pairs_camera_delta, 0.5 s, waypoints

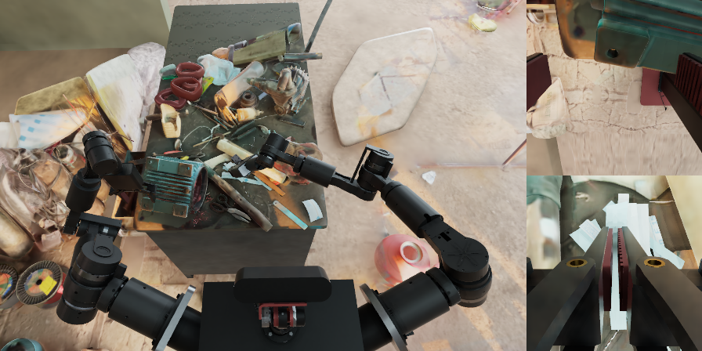R -130 -25 1370, -38 5 92, 73 -59 34, 4. L -433 89 1154, 1 50 87, 100 -2 0, 86. Camera 1213, -2 -51 -86

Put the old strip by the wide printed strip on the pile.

R: position x=-10 y=-5 z=+16 rotation rx=+0.8 ry=-0.1 rz=+0.4 grip=-2 | L: position x=+0 y=+0 z=+0 rotation rx=-0.1 ry=-0.1 rz=-0.1
